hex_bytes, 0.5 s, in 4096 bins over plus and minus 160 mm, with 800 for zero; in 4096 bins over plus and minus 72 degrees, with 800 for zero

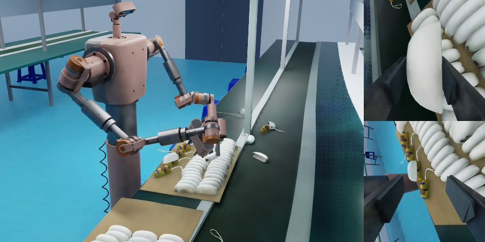R 51 707 1582, -21 70 68, 45 69 -57, 52. L 153 769 1648, 2 71 -70, -65 54 54, 36. Camera 883, 0 34 94, 100 0 0

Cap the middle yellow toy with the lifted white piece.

800800800800800800568BE79467418F187B996FFF
